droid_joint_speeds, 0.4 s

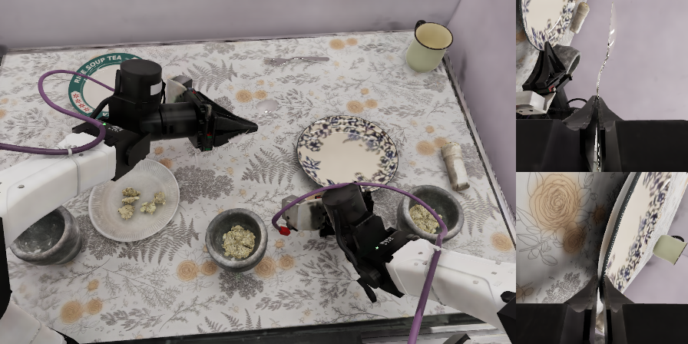R joints 36 86 28 14 24 -68, 324 -189 40, 77 7 -63, 63 4 78, 4. L joints -21 99 64 7 42 -92, 372 13 197, 37 -86 -35, 47 -15 87, 2. Camera -11 -11 746, 47 1 -88, 2 -100 0

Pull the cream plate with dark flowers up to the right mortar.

[0.08, -0.06, -0.04, -0.04, 0.05, 0.06, 1.00, 0.00, 0.00, 0.00, 0.00, 0.00, 0.00, 1.00]
